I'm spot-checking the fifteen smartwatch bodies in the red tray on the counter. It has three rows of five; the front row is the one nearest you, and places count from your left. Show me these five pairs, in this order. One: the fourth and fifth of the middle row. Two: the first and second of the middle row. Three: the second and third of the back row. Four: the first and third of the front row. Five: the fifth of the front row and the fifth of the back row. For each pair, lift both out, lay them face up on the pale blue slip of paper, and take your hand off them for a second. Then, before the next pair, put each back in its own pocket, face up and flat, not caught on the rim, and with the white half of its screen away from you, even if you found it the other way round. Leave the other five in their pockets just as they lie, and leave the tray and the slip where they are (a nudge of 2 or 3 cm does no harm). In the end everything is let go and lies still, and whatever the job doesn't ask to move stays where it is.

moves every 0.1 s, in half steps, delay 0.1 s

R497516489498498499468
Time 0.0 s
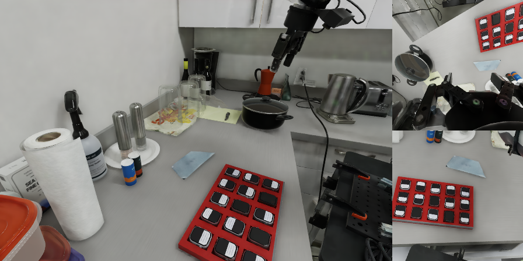C529 R565531398489597520430507429088e665442314

R491534479497494498468
R485554466495492497472
R475568458495490497482
R470576456494490499492
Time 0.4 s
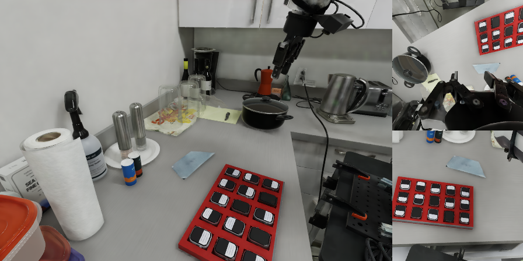C529 R564537394491598518432507427055e664441315

R468578455494490499500
R468578455493492501500
R467578452493492501500
R467578452494492499500
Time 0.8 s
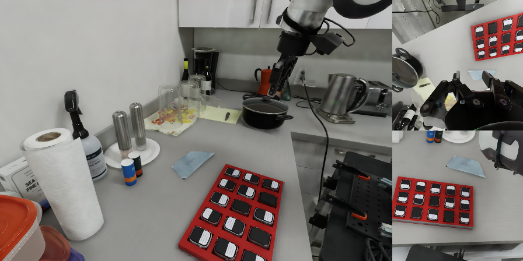C529 R561549388492599515436506423055e659440319

R467578452494494499500
R467576452494494499500
R466576454494494499500
R466578454494494499500
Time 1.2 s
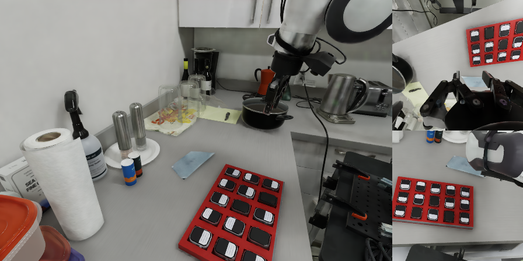C529 R557561381494599512440506420055e653440324

R466578454494494499500
R469578453494494499500
R468578455494494499500
R468578455494492499500
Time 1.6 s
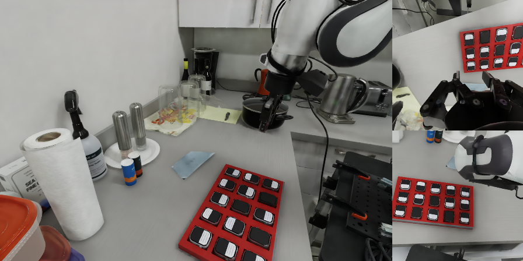C529 R554572374495600508444504417055e644440329

R468580455495492497500
R467580456495492497500
R466580458495492497500
R464578459495492497500
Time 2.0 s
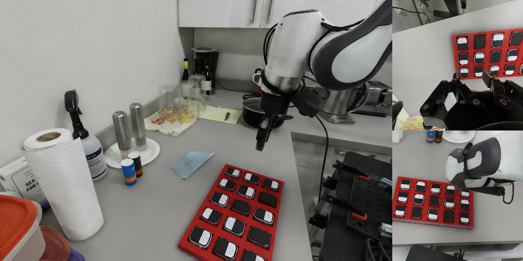C529 R552584367496600504448502415055e635442335

R459578459496492495500
R458576460497494496500
R458570465497494498500
R461558471
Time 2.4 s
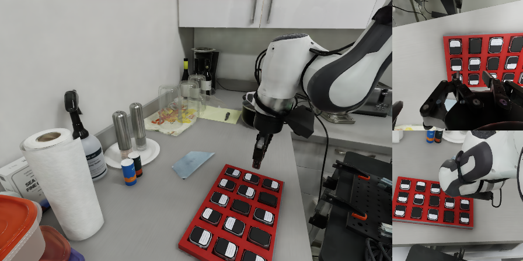C529 R549595360499600502452501412055e626445341

R466548479497496498500
R469538485
R472530489498496499500
R474526492
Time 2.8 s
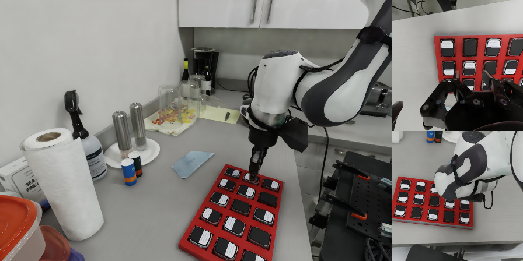C529 R547601357500600500454500411055e619448345

R479522497
R481522501
R484520505
R485520506
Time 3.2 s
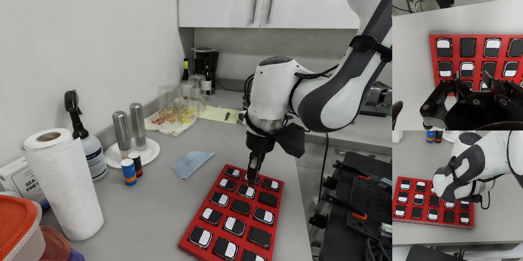C529 R545605355501600499455499411055e616450346

R484520507
R485514506
R485508506
R485504506
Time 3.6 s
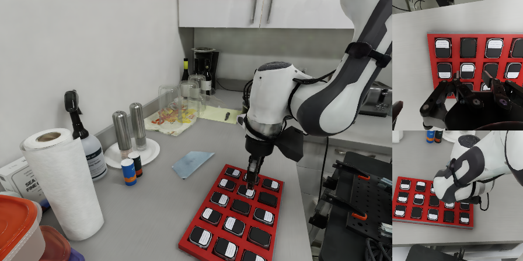C529 R545607355501600499455499411055e614452347

R484500507
R486500508
R490500506
R494500503
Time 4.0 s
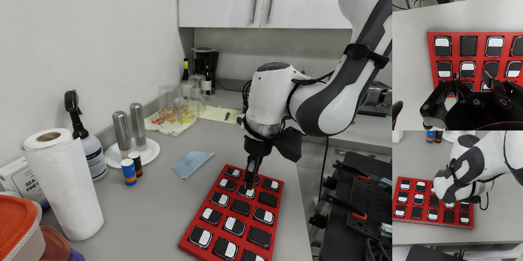C529 R544607356500600500455500411055e613452348

hold
hold
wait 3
R500512500
R501524503
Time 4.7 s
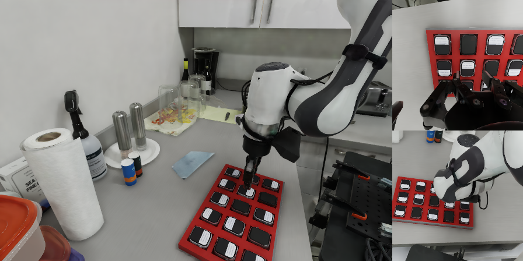C529 R544607356500600500455500411055e612453348

R501534503
R499538502
R499536502
R497526501
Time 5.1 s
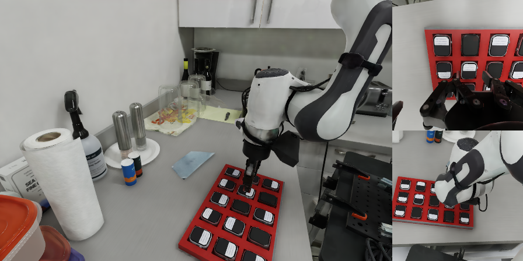C529 R544611357500600500455500411055e610454349

R496522500
R495518502
R496518500
R497516501
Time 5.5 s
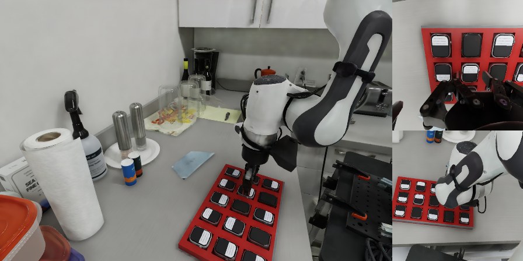C529 R544615357500600500455500411055e607457350

R497514501
R497512501
R497508501
R497504501
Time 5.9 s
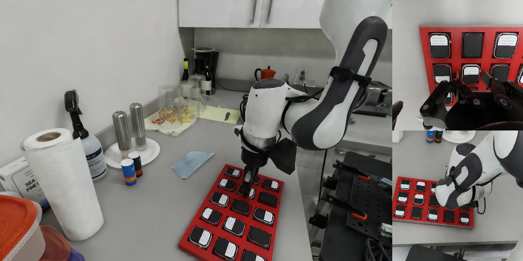C529 R544617357500600500455500411055e605458350

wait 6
R500502500
R500504500
hold
hold
hold
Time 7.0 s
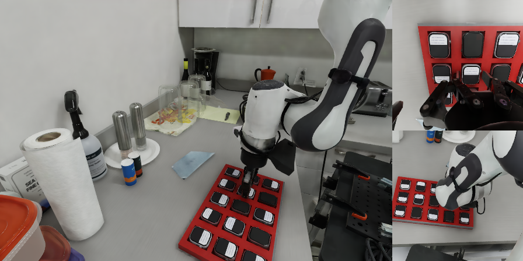C529 R544618357500600500455500411055e605459351

hold
R497500501500500500460
R498500499500500500460
R500500500500500500460
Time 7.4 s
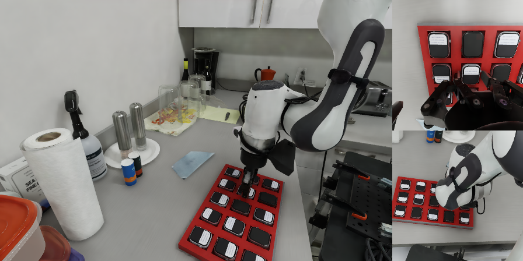C529 R543618357500600500455500411042e604459351

R500500500500500500460
R500500500500500500460
R500500500500500500460
R500490500
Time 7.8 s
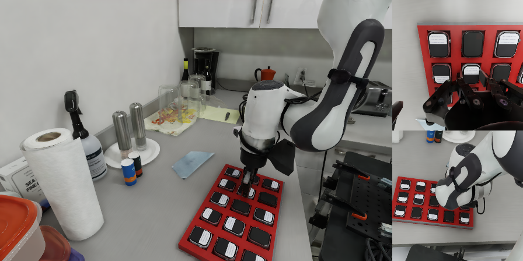C529 R543618357500600500455500411041e605459351

R500480500
R500460500
R503440499
R493434512499516497490
R486434529499532497490
R479444546499546497490
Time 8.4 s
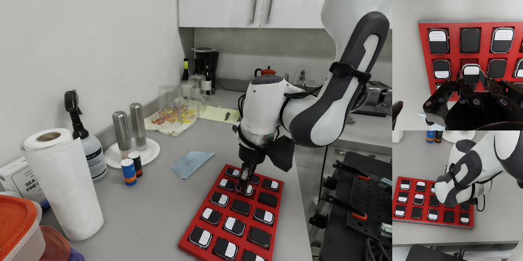C529 R540612359499600501450500414041e607457350

R471456555497552496490
R466472561497556496490
R463482566496556495490
R460492567496556495490
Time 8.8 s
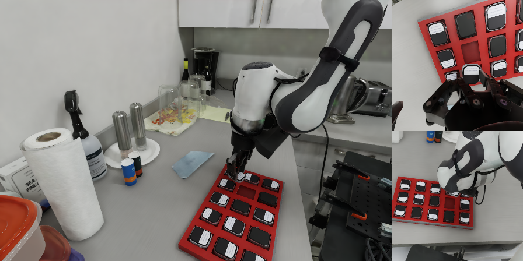C529 R535608366498600502431500427041e608456350

R457500565495556497490
R453504563495558497490
R452506560493558496490
R451504559493558496490
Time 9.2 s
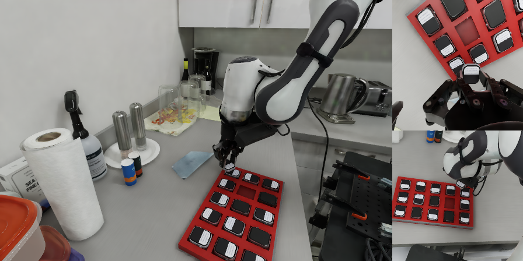C529 R529607377498600502414500449041e606458352

R448504560493556496490
R446502559495556497490
R445502556495556497490
R445502556493556496490
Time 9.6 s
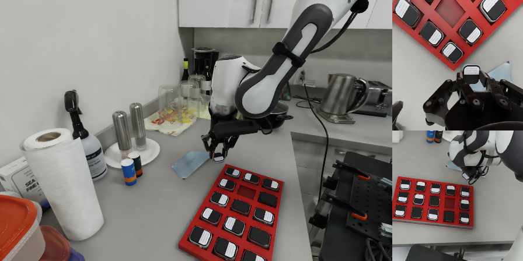C529 R521607388498600503403499476041e602463355

R446504555493558496490
R445506556493558496490
R443508557493556496490
R445520554492556498490
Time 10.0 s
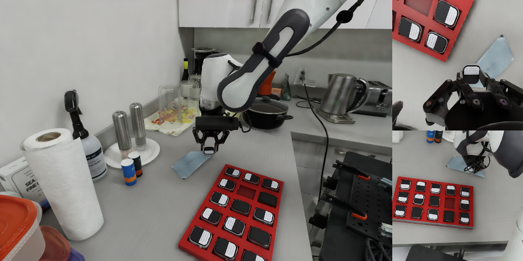C529 R513607399499600503400499508041e596469357

R448532547492554498490
R463530530492540498490
R469536522492540498490
R473534515492540498490
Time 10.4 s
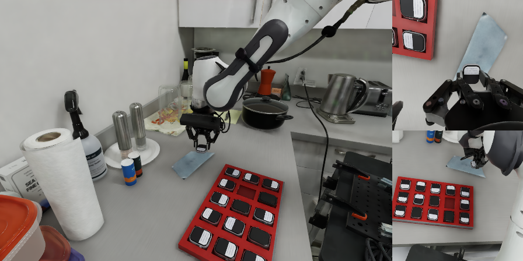C529 R508611407499600503405499530041e592476359

R478526511492536498490
R483526502492524498490
R489524496492514498490
R493522492492508498490
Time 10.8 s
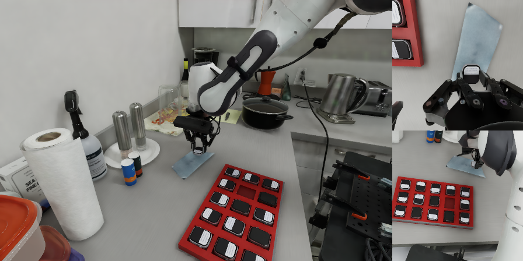C529 R505615409500600503409498542041e589481360

R496514491492506498490
R498512492493506501490
R498512492493504501490
R497512494493504501490
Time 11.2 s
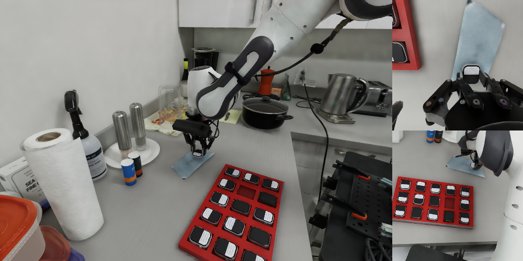C529 R505619409501600503410499544041e587483361

R495512493493504501490
R494512494495504502490
R494508494495504502490
R494502494495504502490
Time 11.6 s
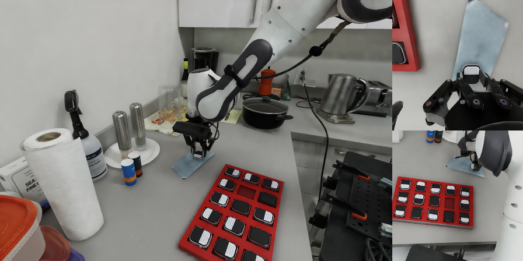C529 R506620409501600503410500544041e587484361

R492500493494504503490
R492498493494504503490
R494498494494504503490
R496498495
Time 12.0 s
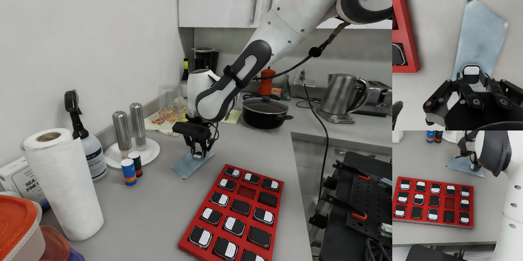C529 R505621409501600502411500545041e587485361

R497500496
hold
hold
hold
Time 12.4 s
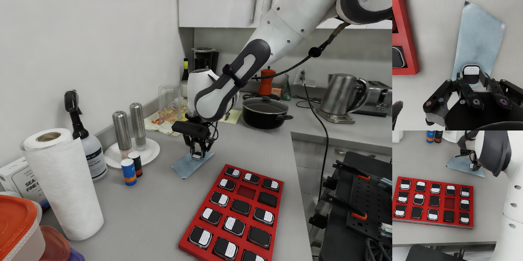C529 R505621408500600500411500546041e587485361

hold
hold
hold
R503498499498500499515
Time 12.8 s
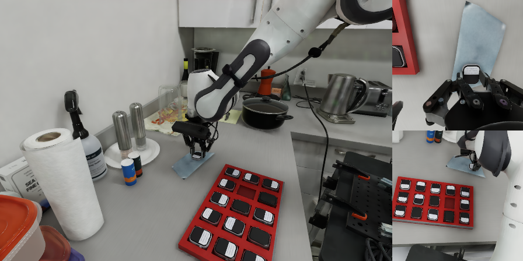C529 R505621408500600500411500545041e587485361

R503498499498500499515
R503498499498500499515
R503498499500500500508
R501500498
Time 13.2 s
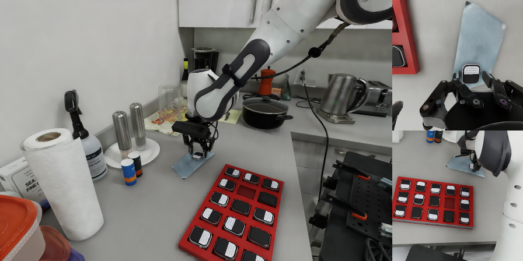C529 R505621408500600500411500545056e587485361

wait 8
R503490499
R502482501
R502460501
R502440501
R517432491499484497500
R531434481499466497500
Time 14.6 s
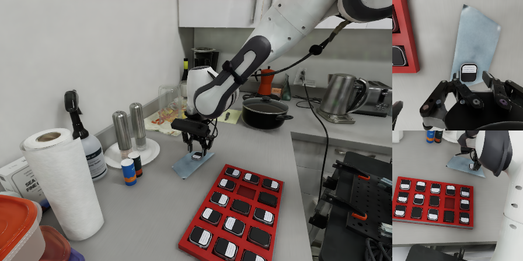C529 R503616408499600500410499544056e588482360

R550442468499454497500
R565450458502448497500
R578462452502446497500
R581470449503444499500
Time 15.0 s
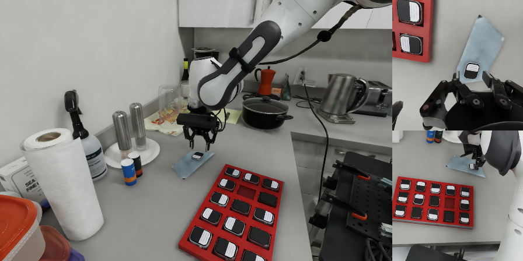C529 R509610404501600499402501522056e592475359

R581480449502444501500
R581484449503442502500
R580486451503442502500
R580486451503444502500
